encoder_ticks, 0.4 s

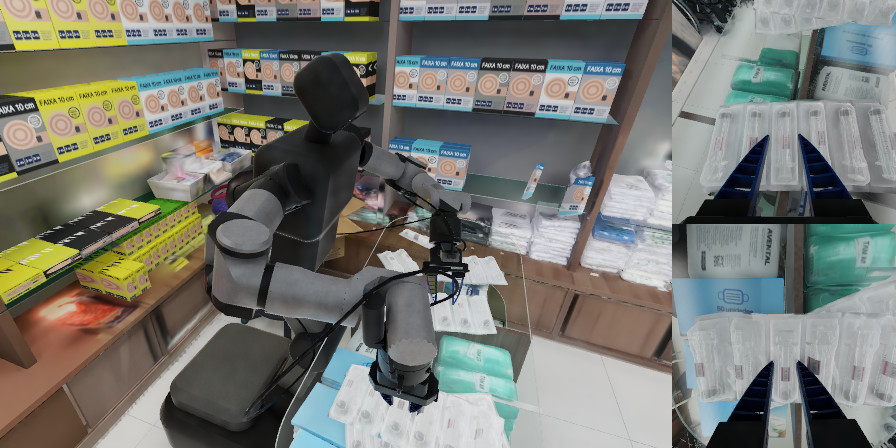R joints -39 -90 40 -95 79 -74 16, 341 -383 41, 1 21 -98, 100 -2 0, 30. L joints -53 46 -48 -106 -108 -59 -72, 388 -27 40, 15 -63 -77, -97 -23 0, 42. Camera 378 -844 693, -31 82 -48, 94 35 0
1606,1028,2500,963,2949,1208,2226,30,1444,2568,1496,844,820,1376,1225,42

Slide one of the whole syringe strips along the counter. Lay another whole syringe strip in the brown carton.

1606,1028,2500,963,2949,1208,2226,0,1461,2558,1485,862,809,1396,1245,43
